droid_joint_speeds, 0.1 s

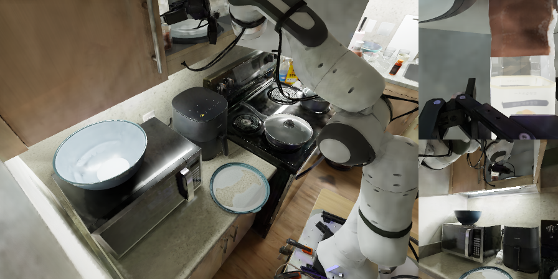R joints 10 20 -22 -56 67 127 -57, 796 54 742, 79 57 -24, -58 81 1, 88. Camera 235 532 930, 43 -57 -70, -80 -60 0

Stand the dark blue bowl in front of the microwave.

[0.00, -0.14, -0.01, -0.16, -0.01, -0.02, -0.05, 0.01]
